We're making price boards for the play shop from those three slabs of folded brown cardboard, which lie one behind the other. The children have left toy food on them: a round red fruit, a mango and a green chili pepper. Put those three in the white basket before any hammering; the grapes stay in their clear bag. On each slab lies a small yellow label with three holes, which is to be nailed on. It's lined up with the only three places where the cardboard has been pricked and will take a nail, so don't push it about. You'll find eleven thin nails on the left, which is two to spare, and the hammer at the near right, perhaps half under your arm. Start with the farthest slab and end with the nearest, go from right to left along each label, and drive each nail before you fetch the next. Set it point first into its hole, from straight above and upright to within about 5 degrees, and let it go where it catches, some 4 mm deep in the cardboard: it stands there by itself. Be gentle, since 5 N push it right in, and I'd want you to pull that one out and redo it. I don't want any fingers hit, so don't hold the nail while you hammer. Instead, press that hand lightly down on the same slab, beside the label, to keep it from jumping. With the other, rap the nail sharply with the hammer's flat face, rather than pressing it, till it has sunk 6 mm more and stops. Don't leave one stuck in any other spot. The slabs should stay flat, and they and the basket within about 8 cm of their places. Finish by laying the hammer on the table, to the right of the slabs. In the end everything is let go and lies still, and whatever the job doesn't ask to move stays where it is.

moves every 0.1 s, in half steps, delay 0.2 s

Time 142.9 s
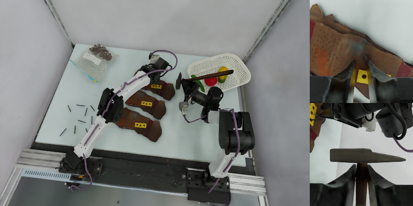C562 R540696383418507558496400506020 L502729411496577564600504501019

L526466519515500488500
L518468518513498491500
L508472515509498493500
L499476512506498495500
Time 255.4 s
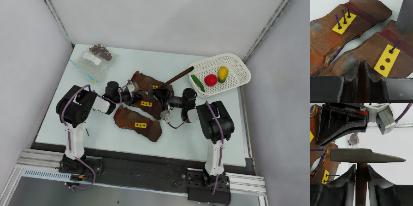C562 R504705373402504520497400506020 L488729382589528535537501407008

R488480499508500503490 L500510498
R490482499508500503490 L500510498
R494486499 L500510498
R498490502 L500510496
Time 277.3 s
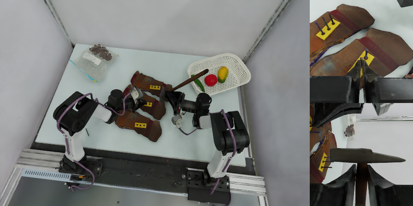C562 R519698365404503526497400503020 L494724371588526540541502409002

L500504498
L500504498
L500504498
L500504498
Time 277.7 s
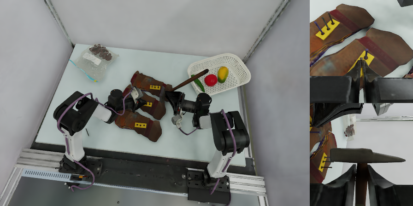C562 R519698365404503526497400503020 L494724371588526540541502409002

L500504498
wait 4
L500502498498500502529
L500502498498500502529
L500502498498500502524
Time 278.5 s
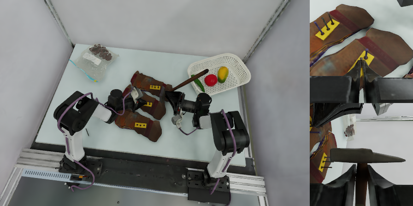C562 R519698365404503526497400503020 L494724371588526539540502409004

hold
L502496502
L502494502
L502494502
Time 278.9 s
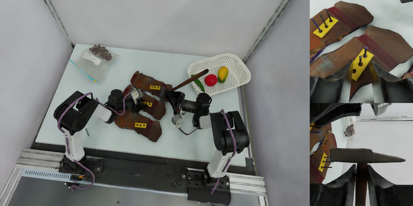C562 R519698365404503526497400503020 L494726370588528539540500408030

L496486502
L492478503506498497500
L486464501510498495500
L480448500513498493500
L476432500517498490500
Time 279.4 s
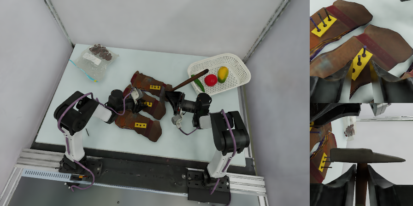C562 R519698365404503526497400503020 L494726370588528538540500408030

L478422498521500490500
L480430502519500490500
L484442502517502492500
R481498506500498502490 L483460514514504497500
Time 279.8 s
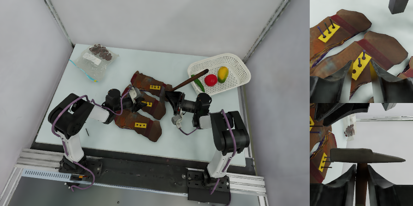C562 R519698365404503526497400503020 L493719369589523539540503408030

R463498512 L479472526512508499500
R444498518500494502490 L474494541506512503500
R432500525500494502490 L475510553505514506500
R428502527498494502490 L479538550497518508493
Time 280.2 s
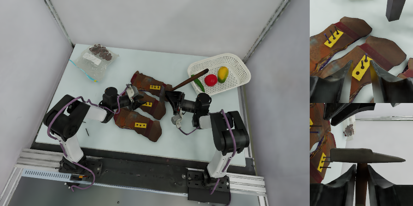C562 R517698366404503526497400502020 L491714371590520538538505408030

R433504529498496502490 L478566538491518513493
R437504529 L479570526487518513487
R439506528498496502490 L480562520489516511492
R446510526 L483554514491514509488
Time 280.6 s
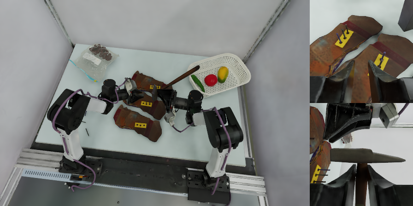C562 R508697368402502521498400501020 L489718380592523533532505406023

R452514523 L485552508491510507493
R464522520 L486548501492506505495
R471524515 L488540497492504505500
R481528514 L488528501
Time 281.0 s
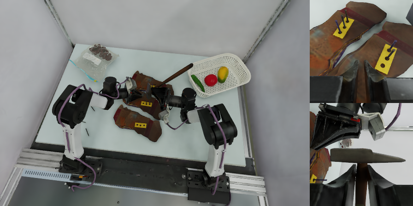C562 R501698370402502519498400500020 L487726382592528527527501404009

R485528512 L490520505
R487516509 L490518505
R487506509 L490518503
R487496507 L488518503
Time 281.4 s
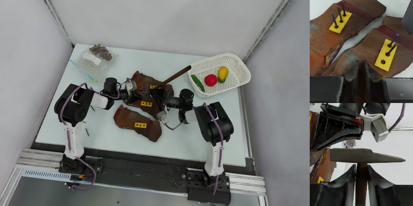C562 R499704371402503520498400503020 L487729382593529524526499403009

R487494507 L488518503
R487496507 L488518503
R487498507 L490518503
R488498505 L490518503
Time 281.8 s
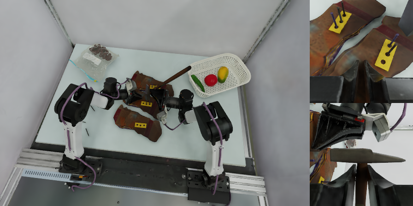C562 R499703371402502520498400502020 L487729382593529524525500403009

R492502503 L490516503
L490516503496496502500
L492516501494494505500
L492516501494494505500
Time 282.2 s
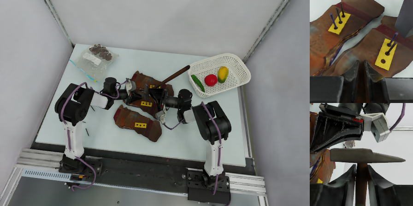C562 R498703372402502520499400501020 L487729382593528523523501403009

L492516501494494505500
L492516501494494505500
R500460496517498504490 L492516501494494505500
R499418492531498511490 L492514501494494505500
R503380486539498512490 L492514503494494505500
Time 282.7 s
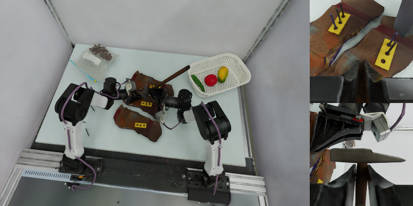C562 R498703372402501520499400501020 L487729382594527522523501403009

R504350481544498514490 L492514501494494505500
R501442490519498506490 L492514501494494505500
R498544500496498498490 L492514501494494505500
R498662500467498487490 L492516501494494505500
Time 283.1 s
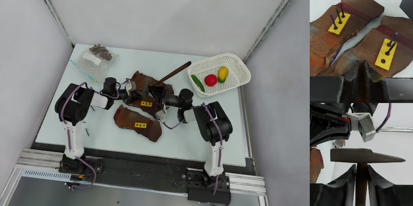C562 R498691372402494520503401487020 L487729382594527522523501403009

R500744496442498480490 L492514501494494505500
R501620492469498489490 L492514501494494505500
R501456492506498501490 L492514501494494505500
R501428492 L492514501494494505500
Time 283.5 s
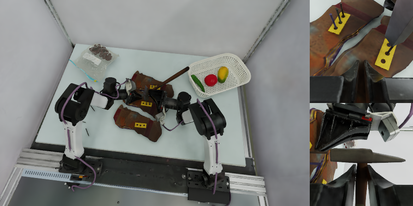C562 R497710373402499520500400497020 L487729382594527522523501403009

R501434492 L492514501494494505500
R501454490 L492514501494494505500
R501484490 L492514501494494505500
R501494490 L492514501494494505500
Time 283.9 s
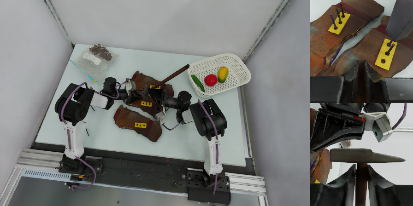C562 R497704373402498520501400494020 L487729382594527522523501403009

R501492490 L492514501494494505500
R501492490 L492514501494494505500
R501490492 L492514501494494505500
R501492494 L492514501494494505500
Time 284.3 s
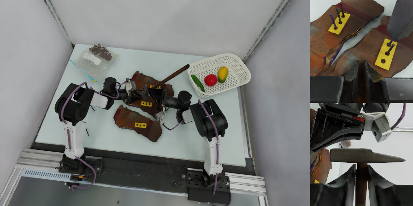C562 R497704373402498520501400495020 L487729382594527522523501403009

R502498496 L492514501494494505500
R500504498 L492514501494494505500
R500504498 L492514501494494505500
L492514501494494505500
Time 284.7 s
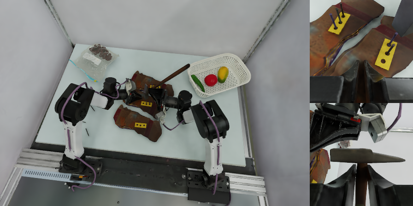C562 R498703372402498520501400495020 L487729382594527522523501403009

L492514501494494505500
L492514501494494505500
R510492497498502500490 L499488510506496499500
R519480494 L504462520516500494500
R543470488496504498490 L509426527527500491500
R563458486496506496490 L511392533537502486500
R577466484494508497490 L501380534539498488500
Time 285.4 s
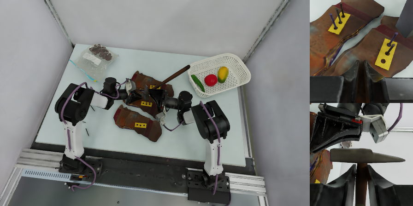C562 R498702370402499520500400497020 L487729382594527522523501403009

R583480487493510495490 L491368531541496490500
R569502489491510495490 L454380521531478507500
R555518488489506495490 L420404506516458522500
R539520490491504495490 L388446471490434539500
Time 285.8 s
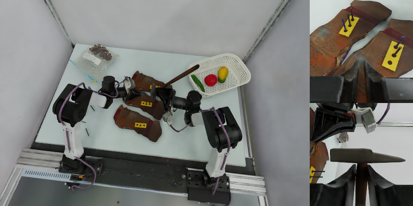C562 R509695367403500525499400499020 L484722387591526531530510405009

R530516495 L374476449469418549500
R520510498 L380488430458416544500
R514506501 L391490417456416539500
R510506501 L410492407453422527505
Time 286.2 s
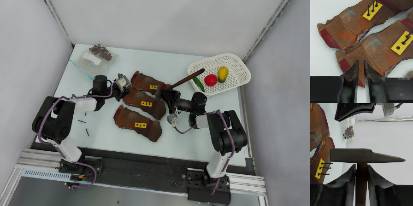C562 R513697366404503527498400504020 L468716383571545554555513417009

R510506501 L418492402452426519505
R510506501 L424490407451428511506
R510506501 L431484411452428505500
R506504499 L444474421455430497500
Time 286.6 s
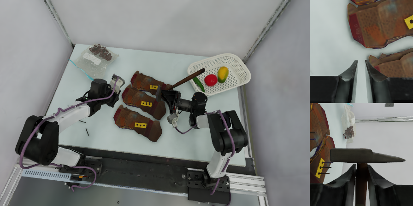C562 R514697366404503527498400504020 L453716371538569561580509440013

R502504500 L453466430459432492500
L457468434460434486500
L455474436460434482500
L449482439458434478500
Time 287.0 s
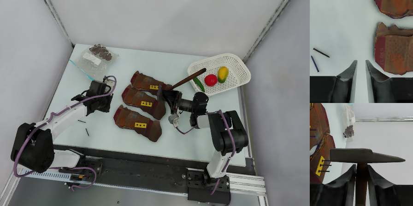C562 R515697366404503527497400503020 L442717359514586549595503468015

L448488443457434476500
L447496449459438476500
L447508451459440474500
L451516455463446476500
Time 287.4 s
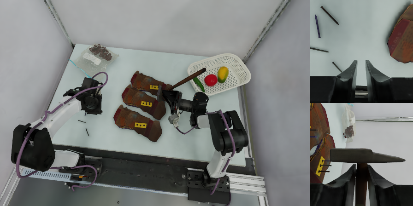C562 R515697366404503526497400503020 L429717349502596528600497505015

L456520460465450475500
L465522471474462479500
L468524481478470482500
L480524486484480484500
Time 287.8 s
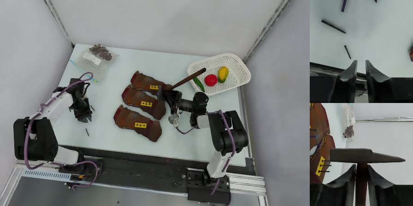C562 R515697366404503526497400503020 L418722341501600508595497531015

L488524485488486485500
L501522486493492487500
L509520487493496487500
L515518486495498488500
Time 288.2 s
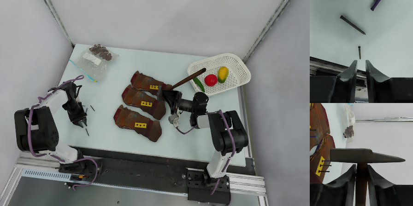C562 R515697366404503526497400503020 L411728337504600494590499544015

L517516490495500488500
L516510496501498490500
L515506505503498492500
L515502509507498491500
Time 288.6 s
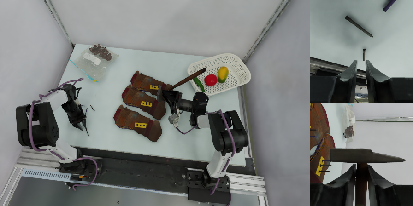C562 R515697366404503526497400503020 L411731334505599487589501545015

L517500508507498491500
L517498510509498491500
L517498510509498491500
L517498510509498491500
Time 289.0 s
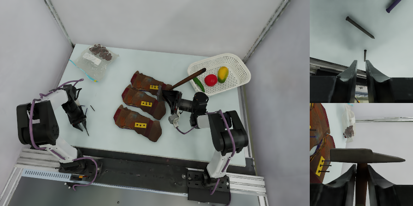C562 R515697366404503526497400503020 L411732334506599485589502545015

L515496509507498493500
L511496507508498495500
L507494507506500497500
L503494506
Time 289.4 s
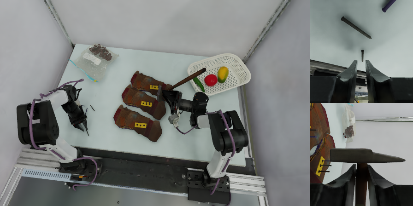C562 R515697366404503526497400503020 L412733334508599486589499545015

L500494504
L498496502
hold
hold
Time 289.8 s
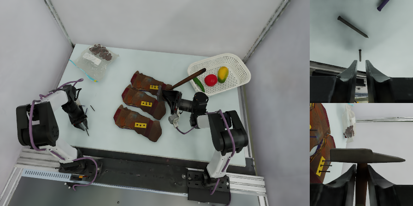C562 R515697366404503526497400503020 L413732334510599488589497546015

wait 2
L500502502
L502504502
L502508500500502500500
L504510498496502500500
L503512494
L503514492492502499500
L505518489490502499500
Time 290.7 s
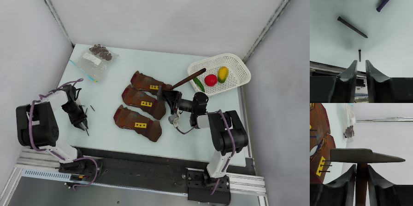C562 R515697366404503526497400503020 L412732335510599489589496546015

L505520487490502497500
L505522487488502497500
L505520487488502499500
L505520485488502499500
L505520487490502499500
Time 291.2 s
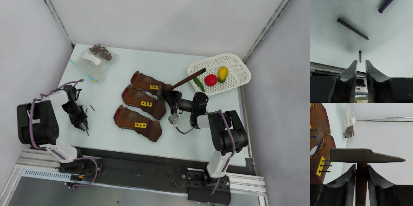C562 R515697366404503526497400503020 L413733334510599486589497546015

L505520487490502499500
L505520485488502497500
L506520483488502497500
L506520483488502497500
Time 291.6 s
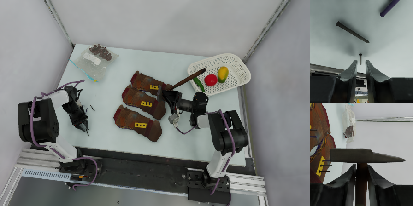C562 R515697366404503526497400503020 L413735334510598485589498546015

L504518483488502497500
L504520481488502497500
L504520481486502497500
L504520481488502499500
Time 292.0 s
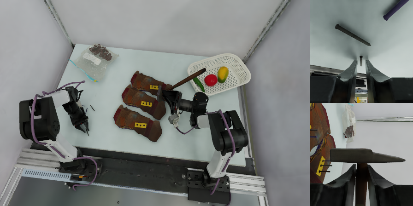C562 R515697366404503526497400503020 L413736333511598482589499546015

L504520481488502497500
L504520481488502497500
L500500500500500500500
hold
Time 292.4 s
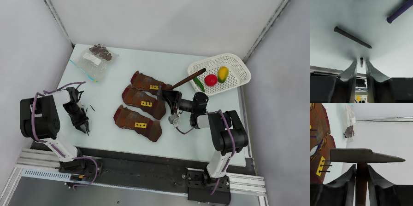C562 R515697366404503526497400503020 L413737332512597479589499546015

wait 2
L500502500
L500504498498500500500
L500504498498500500485
L500504498498500500485
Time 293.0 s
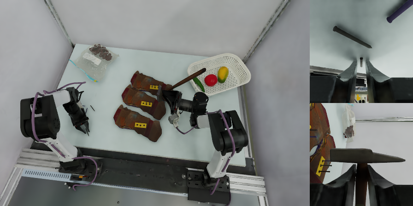C562 R515697366404503526497400503020 L413737332512597479589499546015

L500504498498500500491
L500504498
L500504498
L500504498
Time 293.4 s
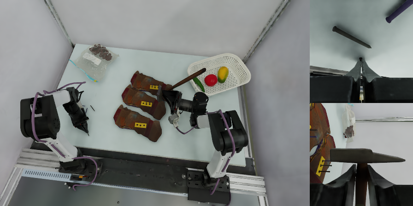C562 R515697366404503526497400503020 L413737332512597479589499546001

L500504498
L500504498
L500504498
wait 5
L500488516513502505500
L498474536525502509500
L513448565548512515500
L527424590569520521500
L555404609585536521500
L572400617591548523500
L594404611588556519500
